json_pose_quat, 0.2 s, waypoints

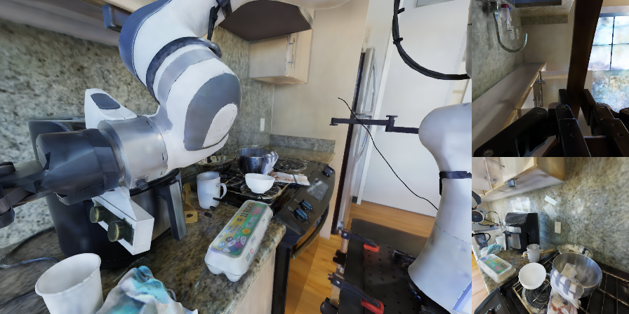R 477 592 309, 9 99 -9, -99 9 6, 19. Camera 218 524 385, 53 -81 -26, -84 -55 1
{"arm": {"position": [0.477, 0.592, 0.309], "rotation": [0.484, -0.481, 0.558, 0.472], "gripper": 0.019}}

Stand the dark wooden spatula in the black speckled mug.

{"arm": {"position": [0.475, 0.602, 0.311], "rotation": [0.500, -0.480, 0.543, 0.475], "gripper": 0.000}}
